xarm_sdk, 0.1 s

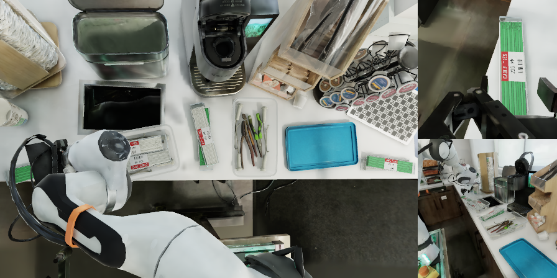R 409 529 94, -17 63 -76, 97 25 -1, 62. Camera 447 205 891, 6 -16 -98, -2 -99 16
arm.set_servo_cartesian([408.7, 529.0, 93.8, -179.1, -40.8, 104.1])
arm.set_gripper_position(600)

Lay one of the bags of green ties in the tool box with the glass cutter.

arm.set_servo_cartesian([419.2, 544.8, 77.5, -179.9, -40.2, 104.1])
arm.set_gripper_position(604)
